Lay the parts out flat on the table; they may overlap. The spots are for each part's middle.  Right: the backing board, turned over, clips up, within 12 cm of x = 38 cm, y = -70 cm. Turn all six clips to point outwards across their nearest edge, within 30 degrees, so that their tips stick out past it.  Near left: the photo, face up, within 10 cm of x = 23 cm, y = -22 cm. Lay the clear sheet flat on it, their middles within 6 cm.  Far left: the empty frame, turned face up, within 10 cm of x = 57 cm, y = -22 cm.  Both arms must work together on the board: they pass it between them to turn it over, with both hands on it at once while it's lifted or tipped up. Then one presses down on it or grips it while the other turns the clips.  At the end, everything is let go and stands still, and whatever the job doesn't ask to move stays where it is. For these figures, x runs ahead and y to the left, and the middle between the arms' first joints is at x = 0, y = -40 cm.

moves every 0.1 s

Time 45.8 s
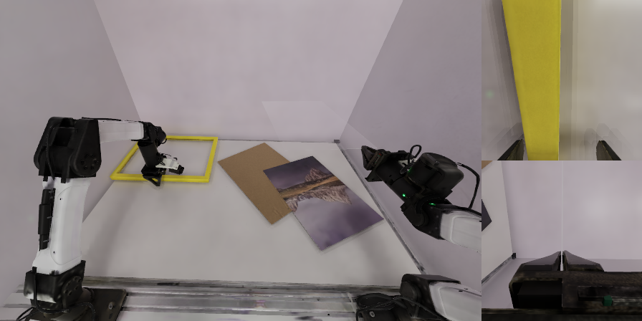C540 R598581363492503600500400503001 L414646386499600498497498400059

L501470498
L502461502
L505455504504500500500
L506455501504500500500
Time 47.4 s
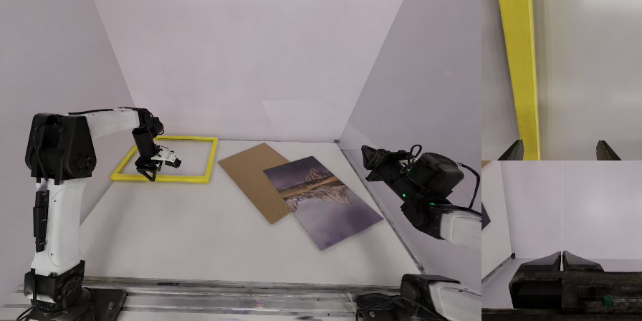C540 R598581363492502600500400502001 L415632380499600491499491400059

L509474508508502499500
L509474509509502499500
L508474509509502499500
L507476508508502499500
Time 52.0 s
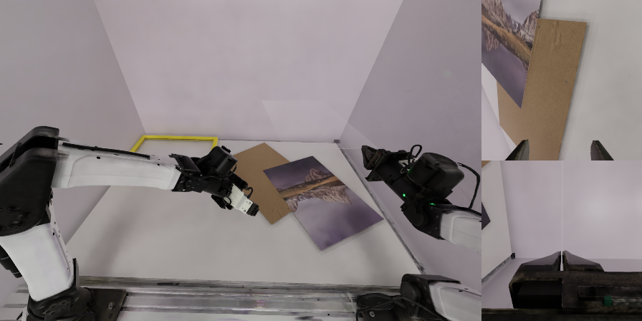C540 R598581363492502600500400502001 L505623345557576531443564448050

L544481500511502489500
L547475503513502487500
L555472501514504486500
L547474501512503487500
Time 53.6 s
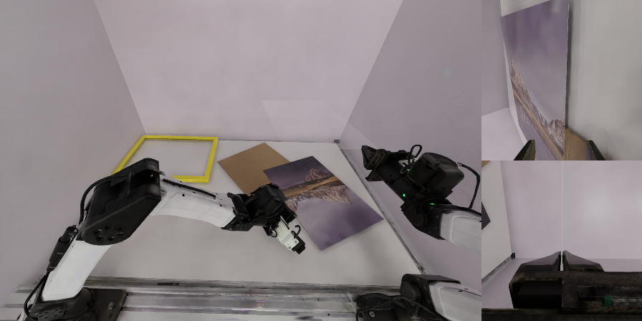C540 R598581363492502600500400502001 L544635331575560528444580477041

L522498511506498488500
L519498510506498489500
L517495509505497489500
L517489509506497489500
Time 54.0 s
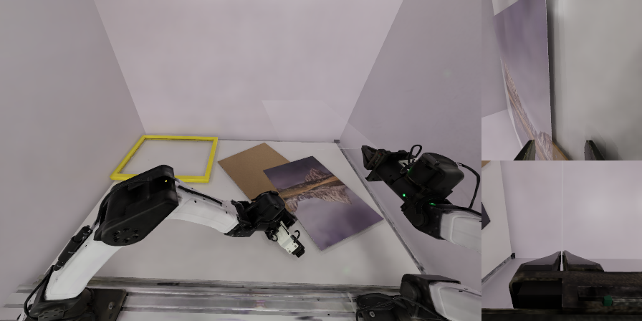C540 R598581363492502600500400502001 L547642332577557529447582479040

L513493508504497491500
L511496507504497493500
L509499506503497494500
L507502505502497495500
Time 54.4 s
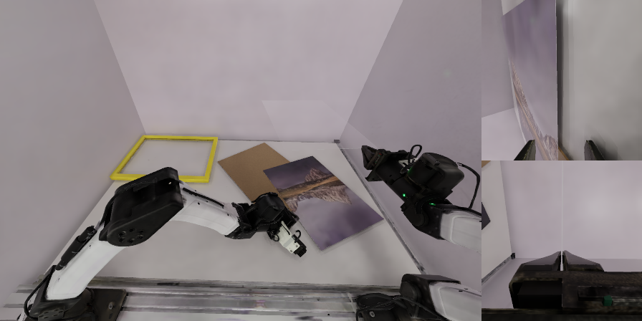C540 R598581363492502600500400502001 L548642333579553530450585481040

L506502504502497497500
L504505504501497498500
L503509503
L503511503
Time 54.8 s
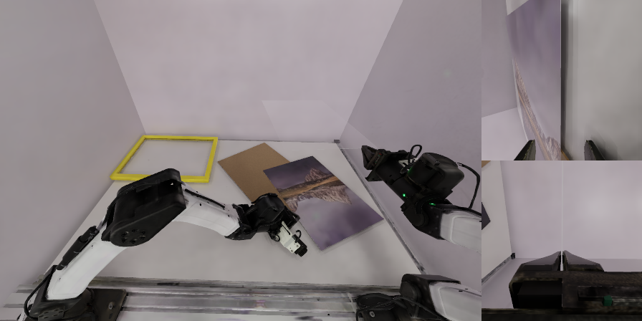C540 R598581363492502600500400502001 L549642333581551531453586481040

L502510503
L501510503
L499511502
L499511502500497502500
L499511502500497502500
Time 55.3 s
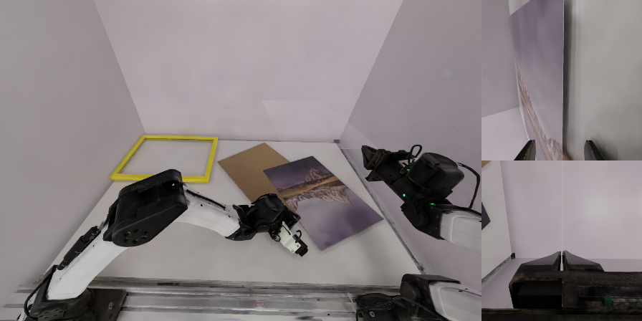C540 R598581363492502600500400502001 L550642333581549531454587482040

L499511502500497502500
L499510501
L498510500
L497510500499499502500
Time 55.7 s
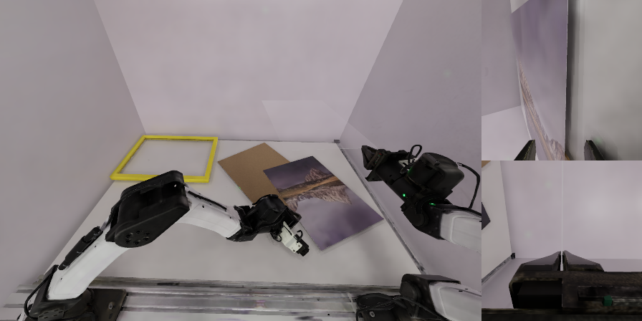C540 R598581363492502600500400502001 L551642334582548533455588483040

L496510499498499503500
L496510499498500503500
L496509499498500503500
L496508499
L497508499
L497508499
L497508499
L497508499
L497507499
L497507500
L497508500
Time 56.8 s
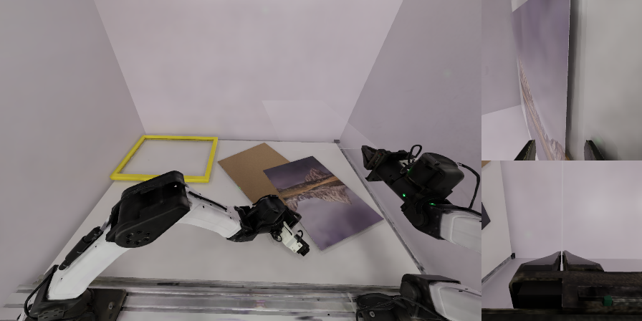C540 R598581363492502600500400502001 L551642334582547533456588482040

L496508500
L496507500
L502506502
L507505504
L511505505
L511505506
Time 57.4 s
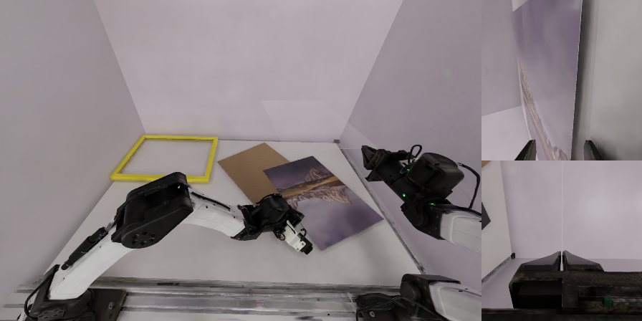C540 R598581363492502600500400502001 L554642335582547533456588482039

L510505506
L510505505
L505505504
L504505503
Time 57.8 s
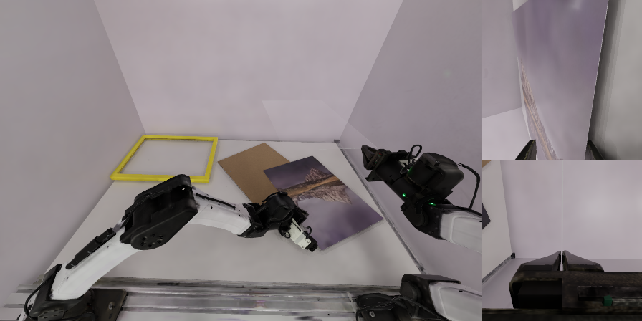C540 R598581363492502600500400502001 L558642336581548533456588482039

L504505503
L505505504
L503505503
L500504502500500501481
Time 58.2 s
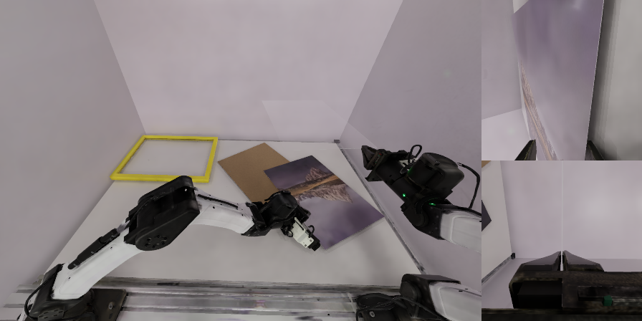C540 R598581363492502600500400502001 L560643337581548533455588482036

L499502501500500500481
L499498502501500498467
L501490502502500496479
L502488503502500495491
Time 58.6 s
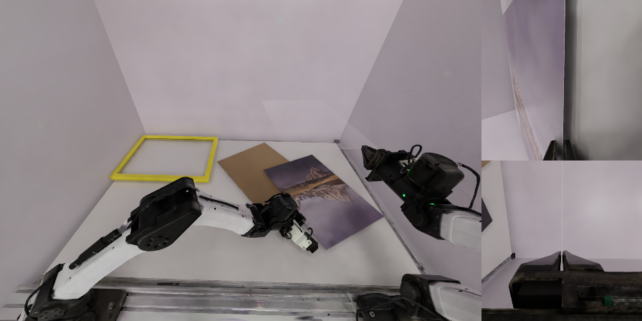C540 R598581363492502600500400502001 L559646337580551532453586481006

L502486503502500495495
L502486503502500495495
L502486503502500495495
L502486503502500496495
L502486503502500496495
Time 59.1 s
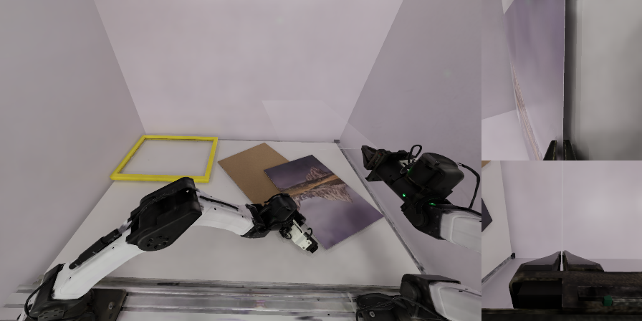C540 R598581363492502600500400502001 L559646337580550533454587481006

L502486502501500496495
L502487502501500497495
L502487501
L503487501
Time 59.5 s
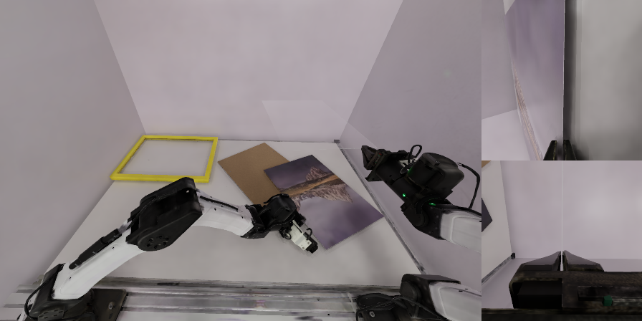C540 R598581363492502600500400502001 L559646337581549533454587481005

L503487500
L503488501
L502488501
L502488501
L502488500
L503489500
L503490501
L502492501
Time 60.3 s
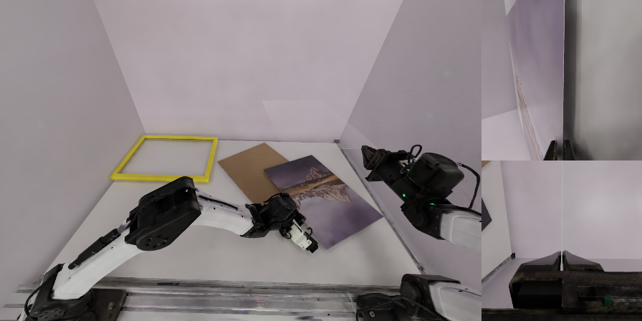C540 R598581363492502600500400502001 L559645337580550533454587481005

L503492501
L503493501
L503493501
L503493501
L503493501
L503493501
L503494501
L503494501
L502494501
L502495500
L502495500
L502496500
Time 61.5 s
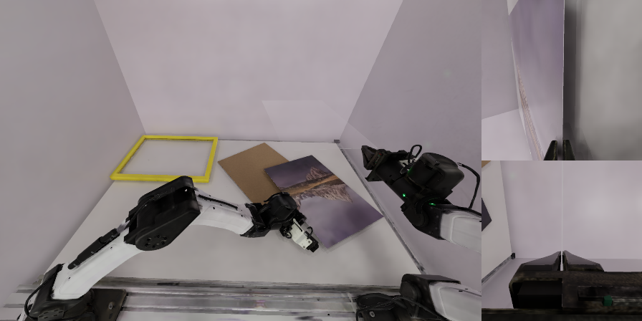C540 R598581363492502600500400502001 L559644337581549533455587481005

L502497501
L502498501
L502498500
L501498500
hold
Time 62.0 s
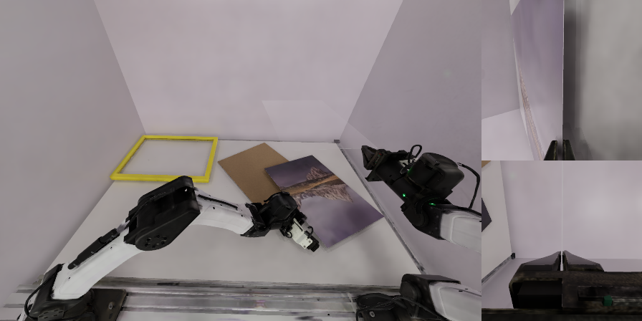C540 R598581363492502600500400502001 L560643337581548533455587482005

hold
hold
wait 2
L497486499501500499496
L494471498501499498496
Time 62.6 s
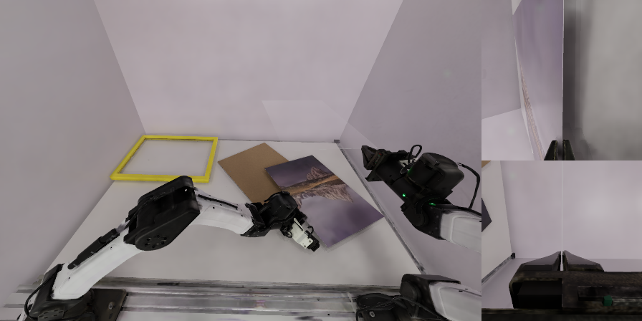C540 R598581363492502600500400502001 L560642337582547533456588482004

L491457497
L488452496501498498497
L485457496500497500498
L483468495499497502500
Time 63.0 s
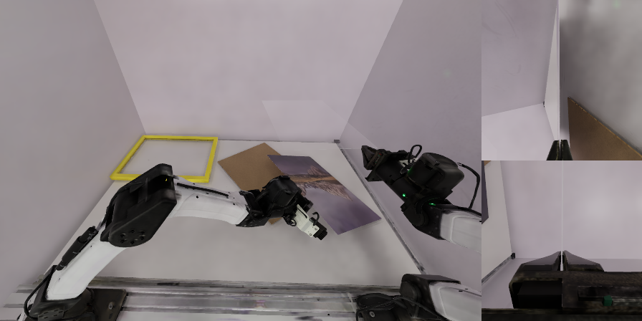C540 R598581363492502600500400502001 L560622337585539534464592484002

L480475494498497504500
L478476493497497505500
L475472491497497505500
L473467491498496505500
